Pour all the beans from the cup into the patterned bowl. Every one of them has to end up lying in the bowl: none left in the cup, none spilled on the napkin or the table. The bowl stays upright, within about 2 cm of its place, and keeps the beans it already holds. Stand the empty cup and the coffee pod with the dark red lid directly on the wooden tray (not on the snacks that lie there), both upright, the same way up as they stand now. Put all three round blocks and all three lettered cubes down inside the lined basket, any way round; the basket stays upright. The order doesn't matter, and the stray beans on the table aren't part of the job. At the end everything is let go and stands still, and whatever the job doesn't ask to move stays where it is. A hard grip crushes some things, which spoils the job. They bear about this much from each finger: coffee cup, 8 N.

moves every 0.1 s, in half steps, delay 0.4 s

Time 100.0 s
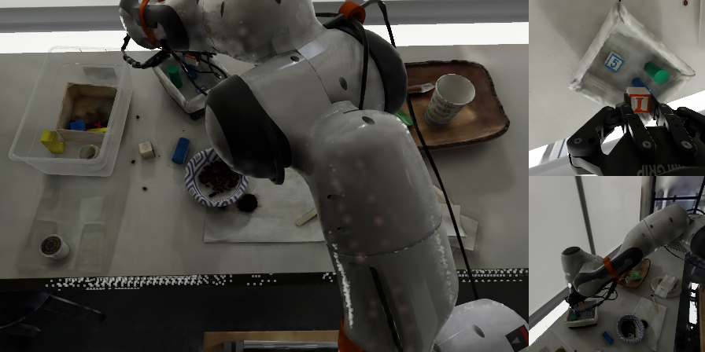C563 R457693427495599516407490534030e512592314

R495546503498508508490
R495530503497508507490
R495524503497508507490
R493518504500508507490
R493516504500508507490
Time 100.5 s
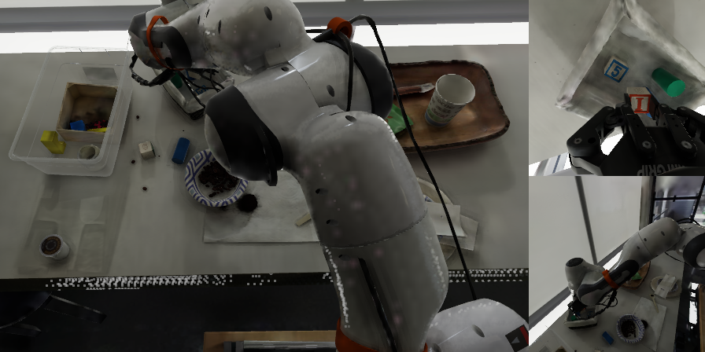C563 R457705428495599516407489535030e510599317

R495514503500508507490
R494512502497508507490
R495510503497508507490
R495508503497508507490
R494508502497508507490
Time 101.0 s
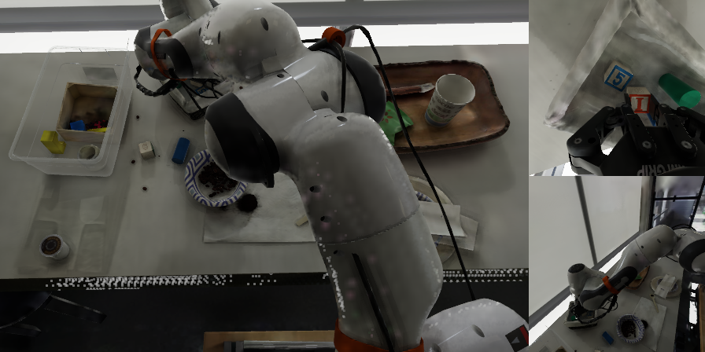C563 R457712428495598516407489535030e510603318

R496508501497508507490
R496508498497508507514
R498508497497508507509
R498508497497508507509
R496504498497508507500
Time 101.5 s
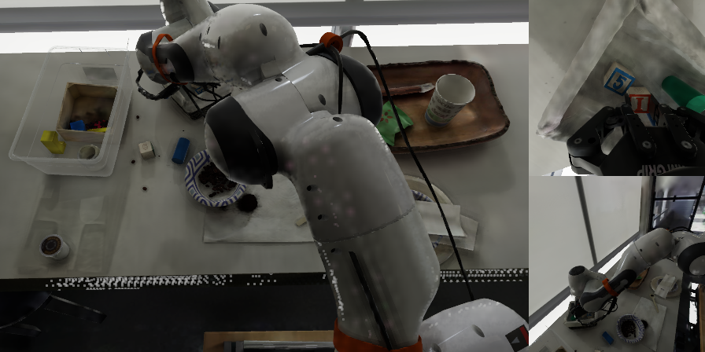C563 R457714428495598517407489535030e509605318

R496496501497508507500
R497490502499506506500
R498488501
R502492499
R503494498
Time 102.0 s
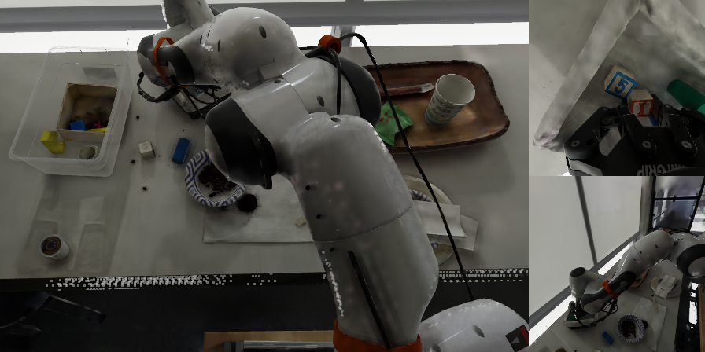C563 R456716428494599516407489536038e509606319

R503496498
R502496496
R502496496
R502496496
R502496496
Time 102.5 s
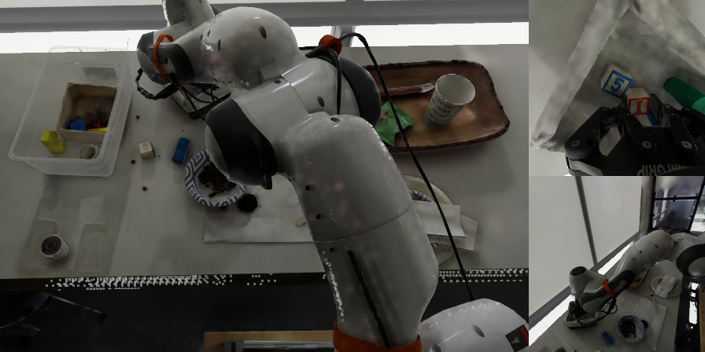C563 R456715429492598516408487538038e509606319

R501496494
R501498494
R501500494
R501502494
R501502494
R499500496
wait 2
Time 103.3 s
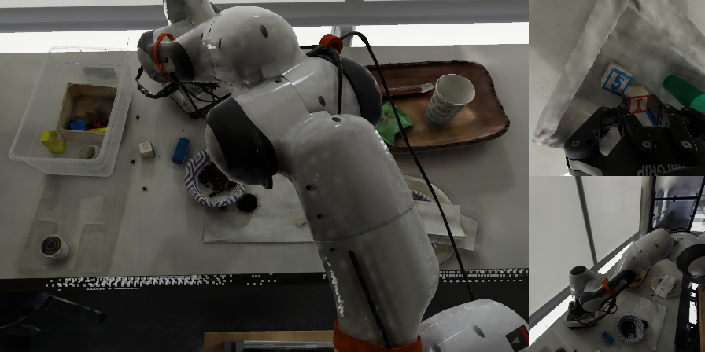C563 R456715429492598516408487538038e510606319

hold
hold
hold
hold
hold
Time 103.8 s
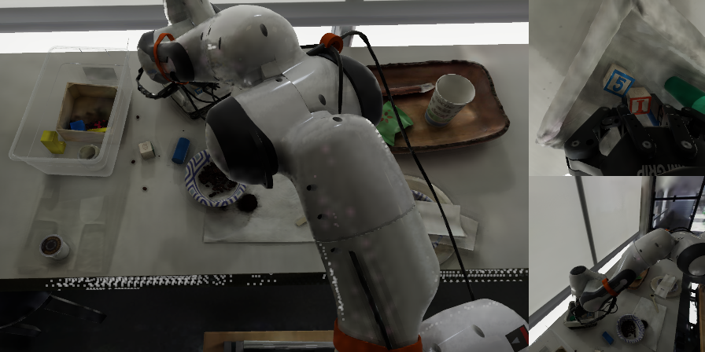C563 R456715428492598516408487538038e510605318

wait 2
R503470501
R503438501
R502394496500494500513
R501360487499490498513
R496378469497474495510
R493410452496460493500
R489456443496450491500
R489492440495446489500
R491508443497444488500
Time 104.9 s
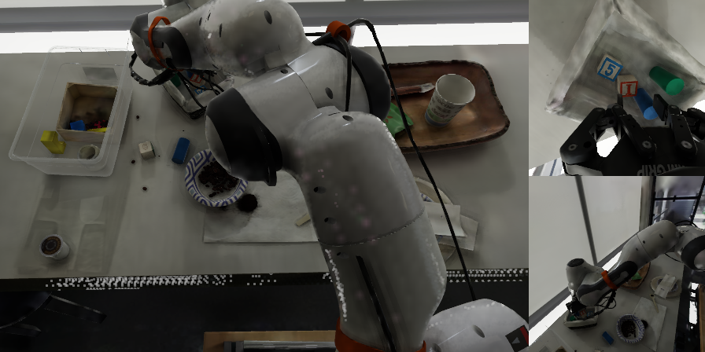C563 R454698429491598518407485534051e511598316

R492510448497442488500
R493506452500442488500
R493502457501442490500
R493498457501444490500
R492498459501444490500
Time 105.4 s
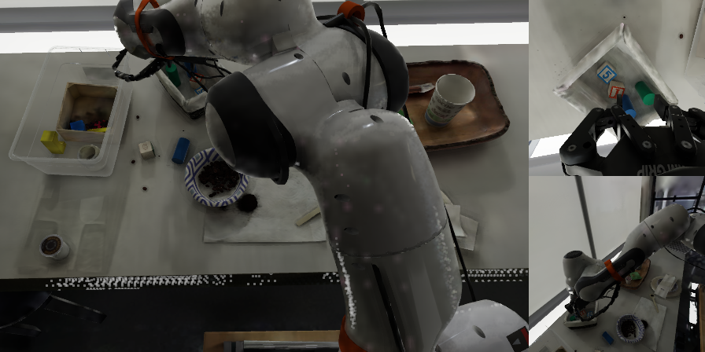C563 R450693421489598513401488506051e512589313

R492498459501444490500
R494498461501442490500
R494500461501442490500
R494500461501444490500
R496498462502444489500
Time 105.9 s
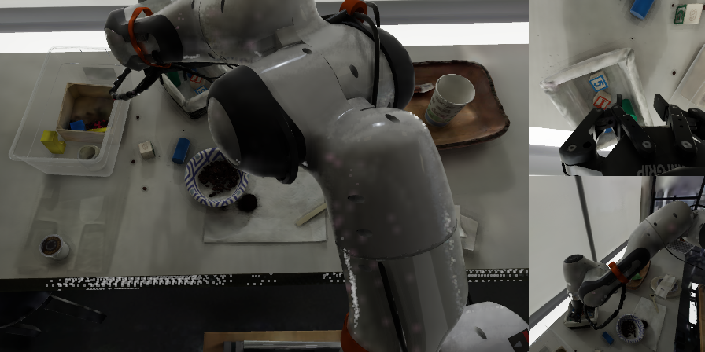C563 R445694411488599509406492467051e513586312

R496498462502444489500
R496498462502444489500
R497498463501444490500
R496498464500444488500
R497498466501444490500
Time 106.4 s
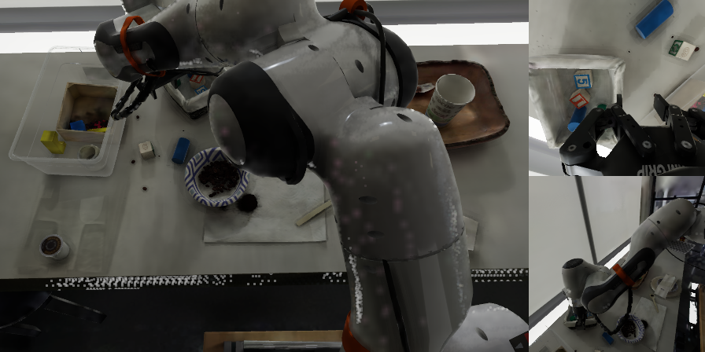C563 R440694403488599506421495439051e513584311

R496498469502444489500
R496498469502444489500
R496498469502444489500
R496498469502444489500
R496498472502444489500
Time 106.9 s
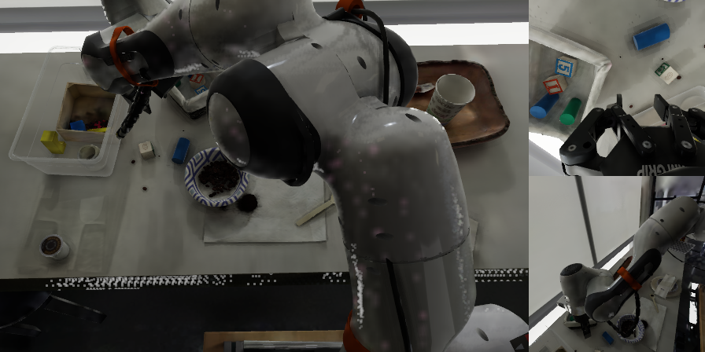C563 R436695394490600502448497415051e513582309

R497498473502444489500
R497496473502446489500
R495496474503446491500
R495504474503446491500
R495514474503446491500
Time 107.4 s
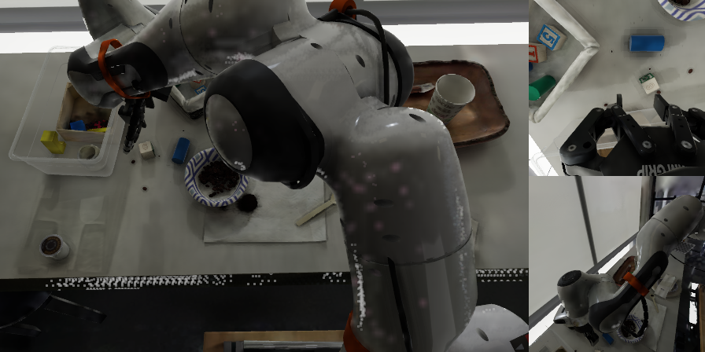C563 R432696386494600500482499402051e512581308

R502532484502460492500
R506542498502474492500
R508546512503486493500
R503548519502492496500
R499544524503494498500
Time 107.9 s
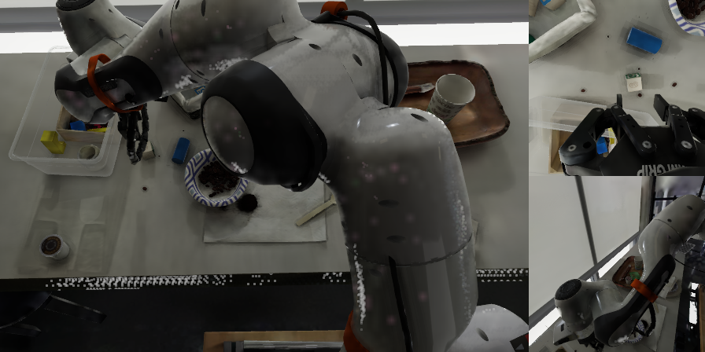C563 R428697378497600499516499401051e512581308

R497540528504496499500
R494536530507498500500
R495532532507498500500
R495532532507498500500
R496532531506498498500
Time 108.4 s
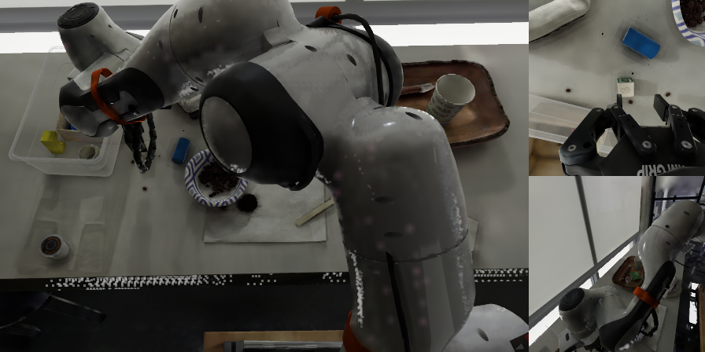C563 R429703374500600497526497404051e511583308

R496528531506500498500
R496522534506500498500
R494518535507500500500
R495514537507500500500
R495514537507500500500
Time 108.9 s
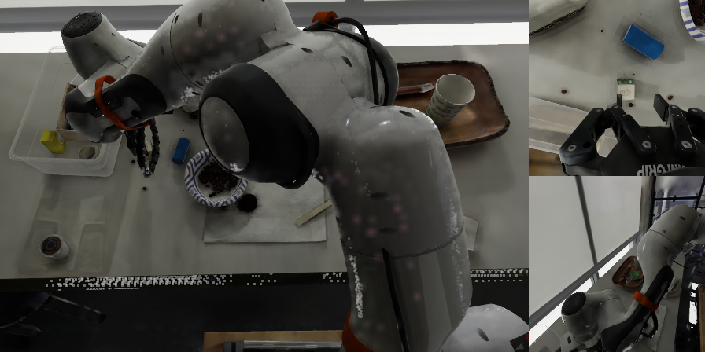C563 R429707373500600497528497404051e511584309

R497514535507502500500
R496512531506502498500
R494510523
R494506513
R494502506
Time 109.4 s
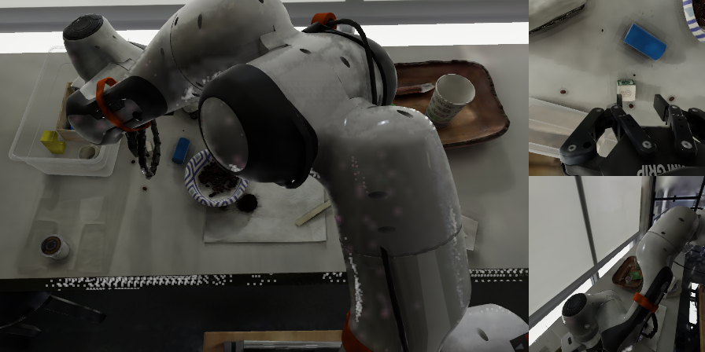C563 R429708374500600498528498404051e510585310

hold
R502496499
R505496497
R507496496
R507498496
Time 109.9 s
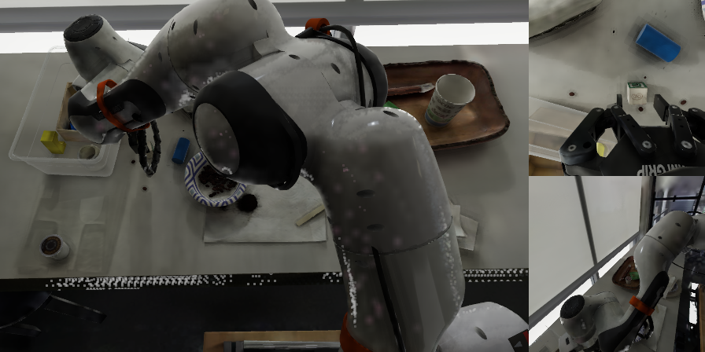C563 R428710378500600500528500404051e509588310

R507498496
R507498496
R507498496
R507496496
R505496497
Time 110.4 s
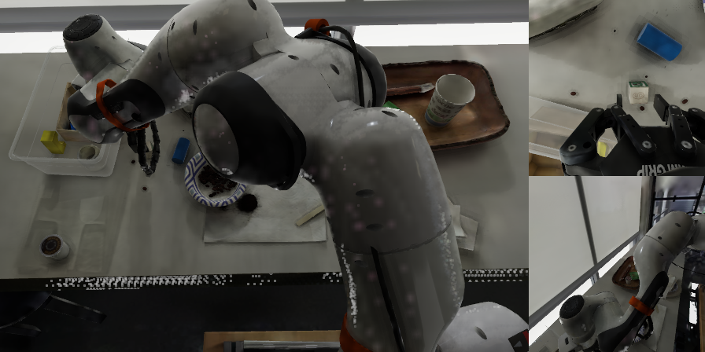C563 R428710378500600500528500404051e508588311

R503496498
R503496498
R503496498
R503496498
R503496498
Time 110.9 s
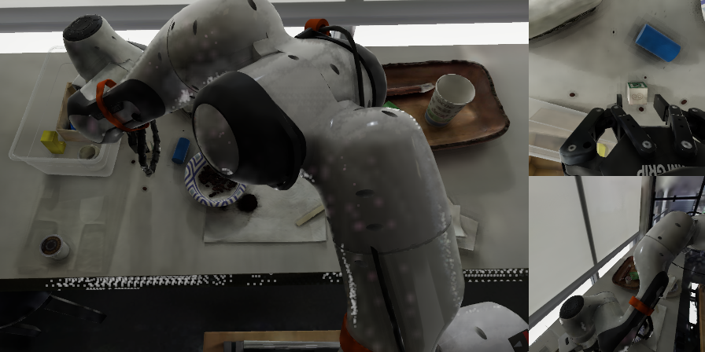C563 R428710378501600500527500404051e508588310

R503496498
R503498498
hold
hold
hold
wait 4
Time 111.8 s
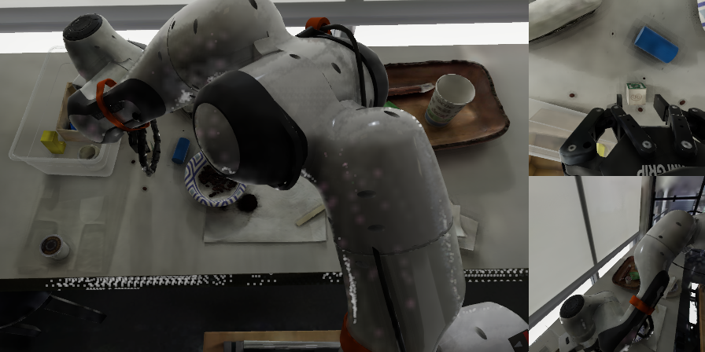C563 R429709378501600500528500404051e509587310

R493516500501502502500
R488532500501506502500
R490548499
R489562502
R487556506
R487544509
R483530511
R482518512
R483514514502500503460
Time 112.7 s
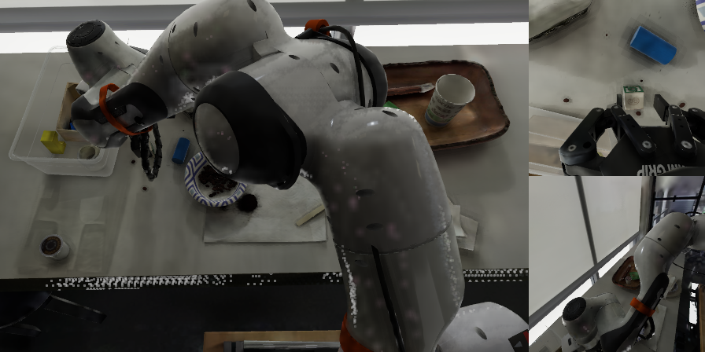C563 R430714376501600499525499403051e509588311

R483514514502500503460
R484514513501500502460
R488514510501500502461
R490510507501500502469
R495510503500500500471
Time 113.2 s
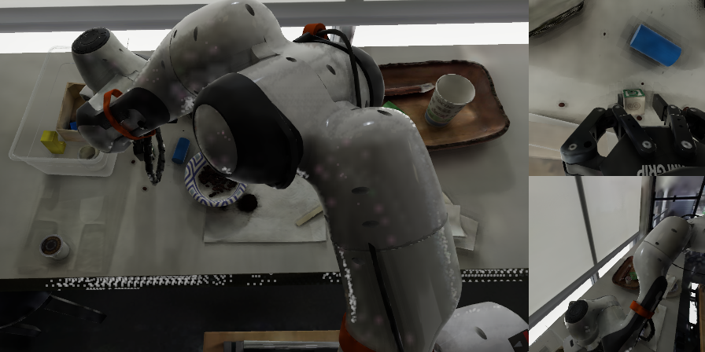C563 R429716376501600499525499403044e508590312

R500510500500500500471
R501510497498500501471
R502510496
R502510496
R502510496
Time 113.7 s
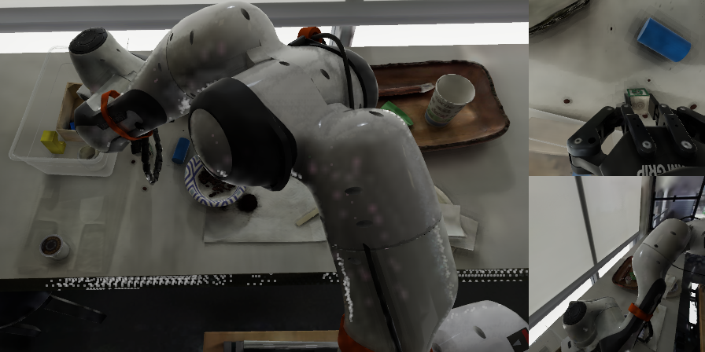C563 R427716378500600500525500403029e507591312

R502510496
R508480497
R513448501500498500490
R527418530501490502490
R545388557503482501490
R559386571503476501490
R563398571502476499490
R560416561500476500490
R544442534497480499490
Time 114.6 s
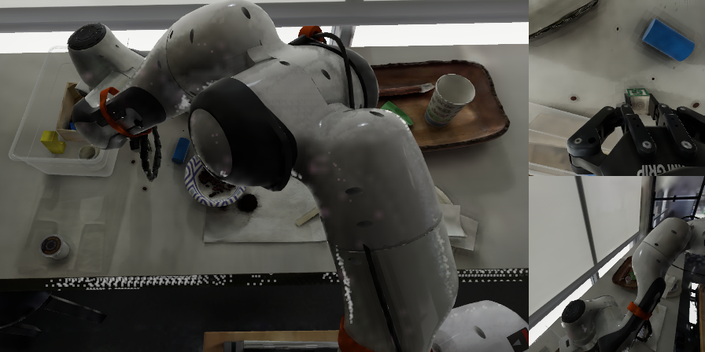C563 R427713381499600502527503404029e508591312

R540446531497480499490
R538444535497478499490
R542436546498476501490
R538444535497480502490
R539446541497480502490
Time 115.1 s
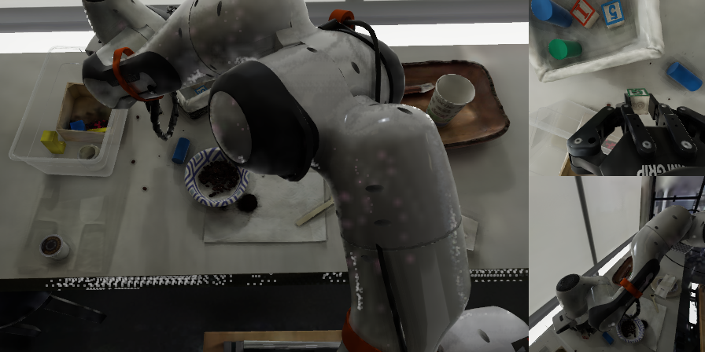C563 R436699398498600508538508408029e513587313

R540448543497478502490
R541446552498476501490
R530456538497482502490
R530486542497482502490
R530514545497480502490
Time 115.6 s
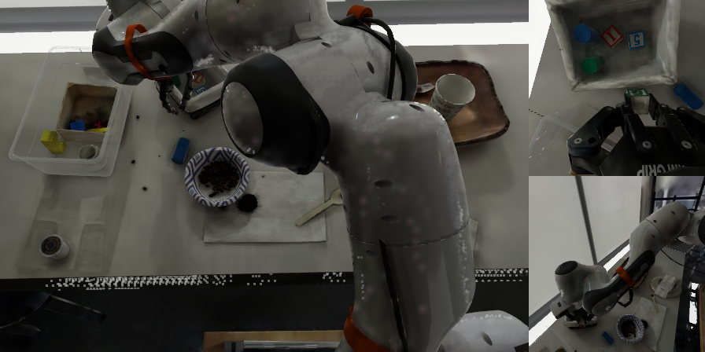C563 R442692408497599511547511413029e516588314

R522522533495482503490
R517546522495486503490
R509562511495490503490
R503552505497494502490
R499556503498494504490
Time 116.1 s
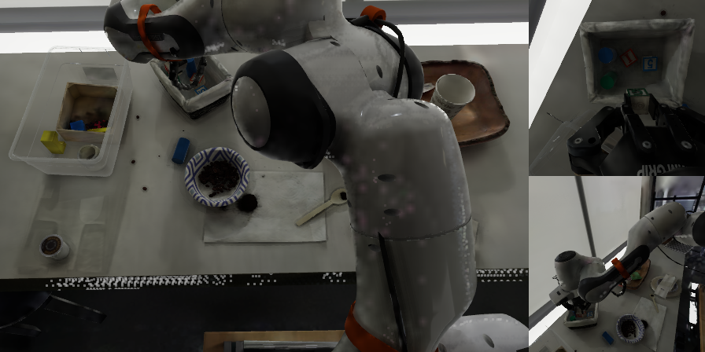C563 R448689418496599514556514418029e518590316

R501554504
R502550503
R505532504
R506526506
R506518506
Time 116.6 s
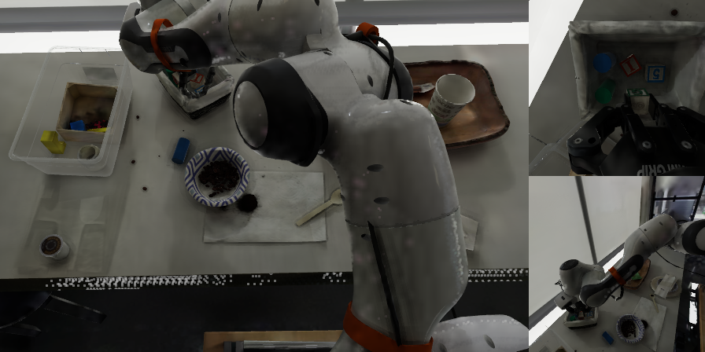C563 R449702419495599511559512420029e518598320

R504516507
R503514505
R503512505
R503510505
R503508505
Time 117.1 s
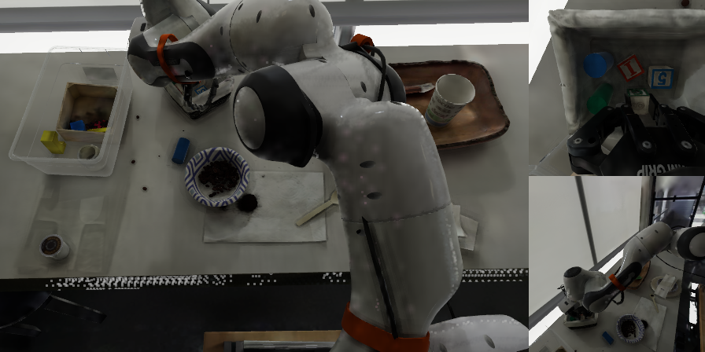C563 R449710419494599511559512420029e518603321

R505508504
R505508504
R507508503502496499514
R507508503502496499509
R506508501500498500509
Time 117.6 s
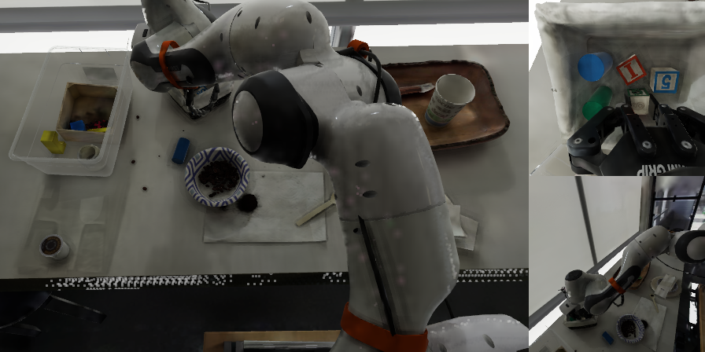C563 R449714420494599511559513420029e517605322

R506504501
R507496503
R507496500
R504496499
R504496499
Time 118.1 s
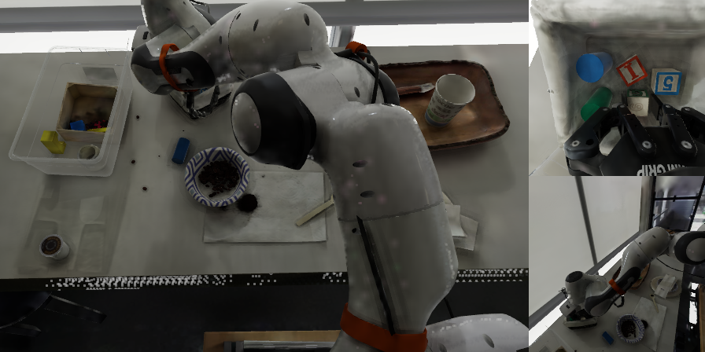C563 R449715420494599512559513420038e517606322

R503496498
R503496498
R501496497
R499496496
R499496496
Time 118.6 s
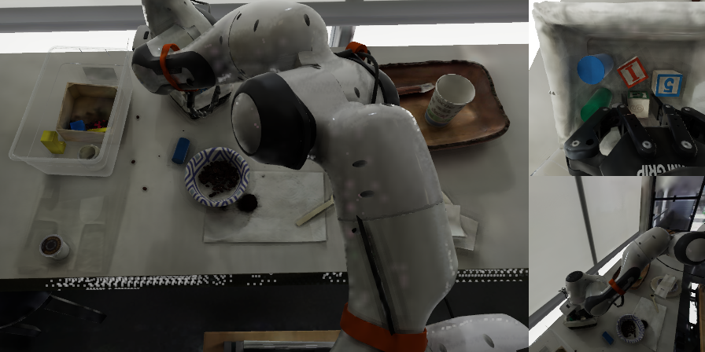C563 R449715420494599512560513421038e517606322

R497496495
R497496495
R497496495
R499496496
R499496496
R502496496
R502498496
R502498496
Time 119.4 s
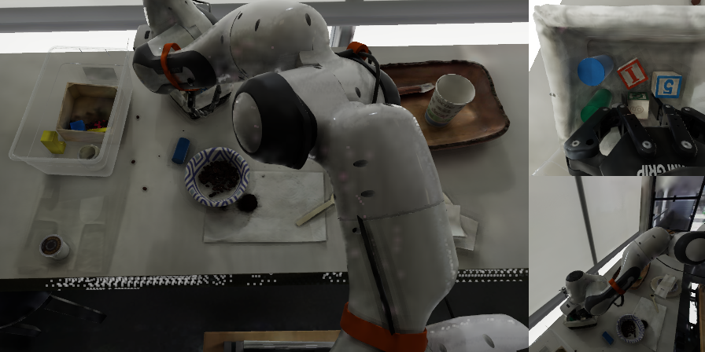C563 R449715420494599512560513421038e517606322

R502498496
R502498496
R502498496
R502500496
R499500496
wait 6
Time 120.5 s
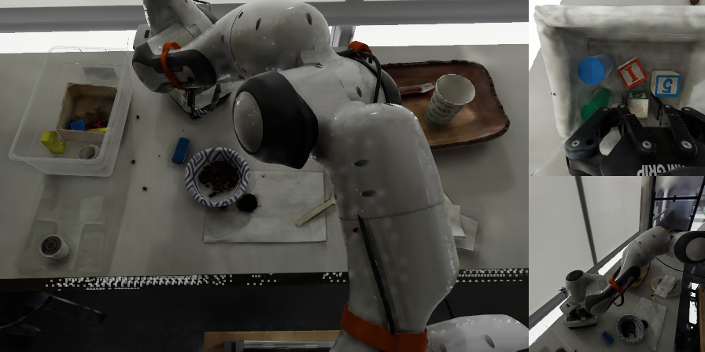C563 R449715420494599511560513421038e517605322

hold
R501468502
R501436502
R503390498500504500506
R504358492500510500506
R506378480498526501500
R507412467497542499500
R507460460496552501500
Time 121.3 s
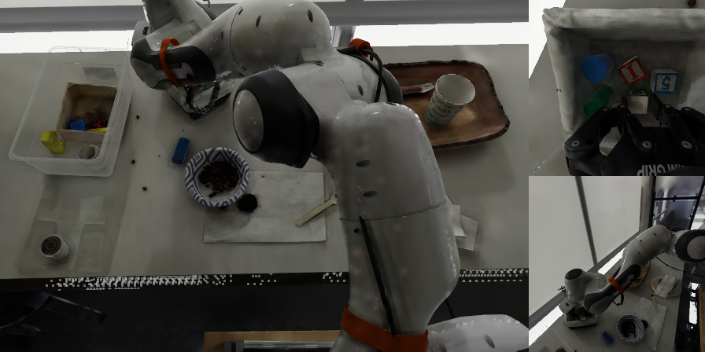C563 R449710420493599511559513421039e518603321

R507494457497558499500
R508510461497560499500
R507512467500562500500
R503508472503562501500
R500502474504562502500
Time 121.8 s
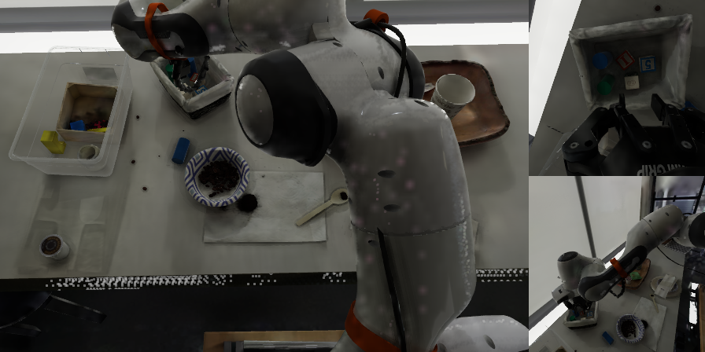C563 R449691417494599510544512411044e519591317

R498500475504562502500
R496498476504562502500
R496498476506562501500
R495498477506562501500
R493498476506560501500
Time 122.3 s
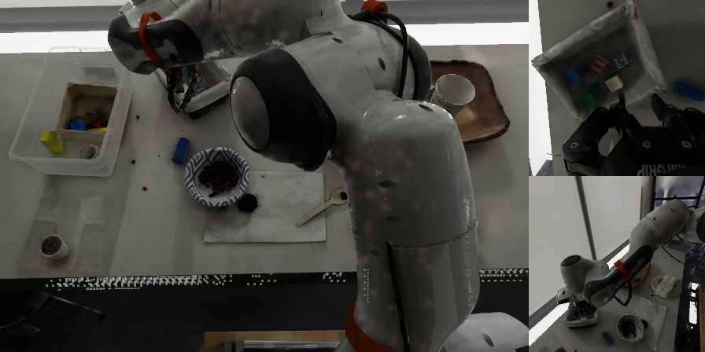C563 R450693408498600507506507400044e518585313

R493498476506560501500
R493500476504560502500
R493500476504560502500
R492500477505560504500
R492498477507560503500
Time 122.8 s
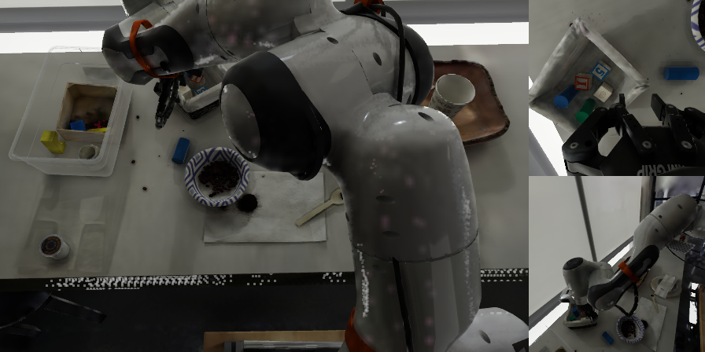C563 R450694402500600506473506404044e516581310

R492498477506560501500
R491498475506560501500
R489498476506560501500
R489498476507560503500
R489500476505560504500
